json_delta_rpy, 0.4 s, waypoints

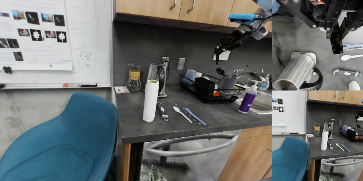R 520 -285 353, 41 50 -76, -88 44 -18, 20. Camera 185 511 370, 76 -53 -38, -55 -83 7

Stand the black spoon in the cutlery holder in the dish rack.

{"arm": {"position": {"x": 33.6, "y": -8.9, "z": 11.3}, "rotation": {"roll": 18.1, "pitch": -2.9, "yaw": -12.9}, "grip": 0.00}}
